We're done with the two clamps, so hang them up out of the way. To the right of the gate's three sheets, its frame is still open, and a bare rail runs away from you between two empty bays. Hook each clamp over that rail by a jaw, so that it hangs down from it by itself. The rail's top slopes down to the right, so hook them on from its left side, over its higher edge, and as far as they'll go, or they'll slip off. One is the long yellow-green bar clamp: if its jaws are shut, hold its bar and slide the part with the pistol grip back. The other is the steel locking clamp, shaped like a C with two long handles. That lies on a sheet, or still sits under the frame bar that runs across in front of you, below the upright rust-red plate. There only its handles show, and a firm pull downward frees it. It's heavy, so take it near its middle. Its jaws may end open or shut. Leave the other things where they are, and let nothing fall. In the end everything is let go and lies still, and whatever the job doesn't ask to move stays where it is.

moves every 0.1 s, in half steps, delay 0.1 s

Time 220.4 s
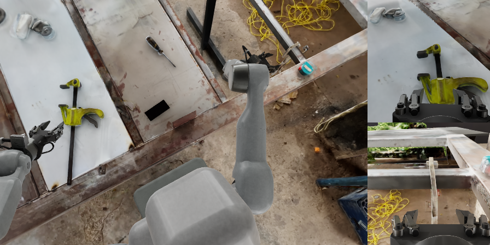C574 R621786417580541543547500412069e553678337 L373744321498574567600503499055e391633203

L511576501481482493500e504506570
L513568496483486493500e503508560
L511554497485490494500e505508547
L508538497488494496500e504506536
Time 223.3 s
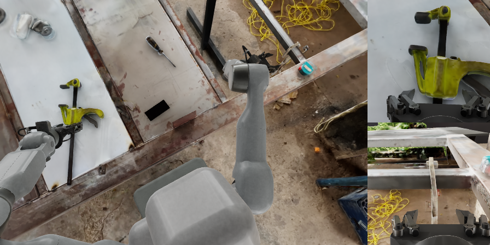C574 R621786417580541543547500412069e553678337 L375770329495584555599498512087e390642230

L501508507
L501508507
L499508506
L499508506
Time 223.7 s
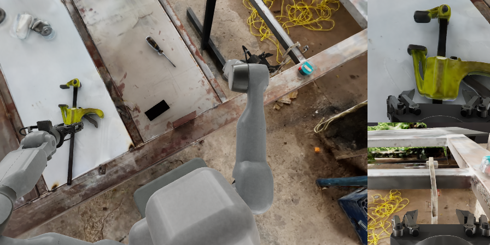C574 R621786417580541543547500412069e553678337 L375772330495584555599498512087e390643231

L499508506
L501508507
L501508507
L500504504
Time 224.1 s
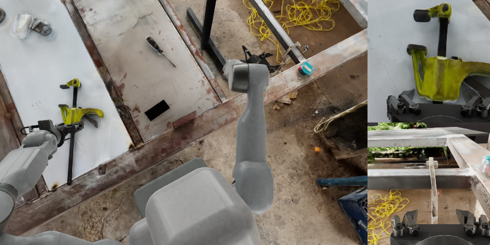C574 R621786417580541543547500412069e553678337 L375773331495584555599498512087e389644232

L499502502502502501460
L499500502502502501460
L500500500500500500460
L500500500500500500460
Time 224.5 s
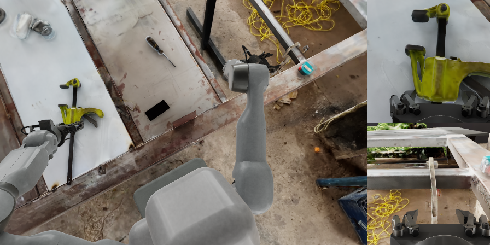C574 R621786417580541543547500412069e553678337 L375773332496583555599498511080e389645233

L498500499500500500460
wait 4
L500488500
L500478500
L502448501
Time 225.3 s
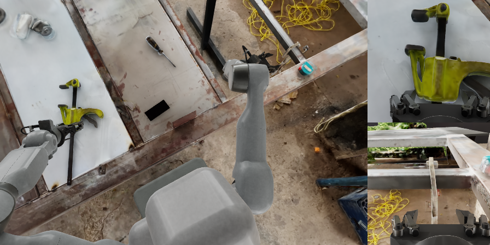C574 R621786417580541543547500412069e553678337 L375773330496584554599498511080e390643231

L503422506
L510398507510500503490
L516392504512500502490
L524398497513500500490
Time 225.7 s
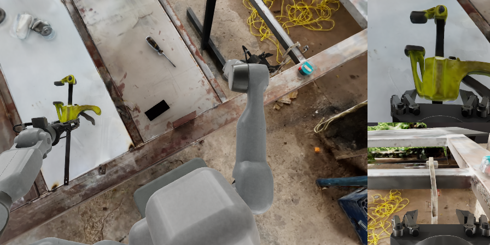C574 R621786417580541543547500412069e553678337 L377757330495582557599498511079e393636224

L524402497515500501490
L520428497512500502490
L515448501509500500490
L507472504
